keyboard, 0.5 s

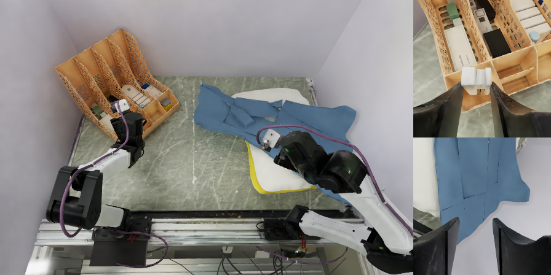R 314 668 361, 5 68 73, 38 -69 62, 45. L -289 831 550, -47 37 80, 87 1 50, 36. Camera 963, 3 85 52, 100 -4 0

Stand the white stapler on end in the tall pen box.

L> d1 f14 x36
